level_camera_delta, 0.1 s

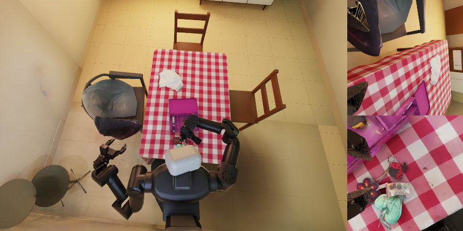R 106 1276 242, 0 100 1, -59 1 -81, 54. L -398 1164 196, 31 57 76, 93 -1 -37, 92. Camera 1368, 1 94 33, 100 -1 0

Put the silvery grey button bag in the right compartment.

R493504457499477500499
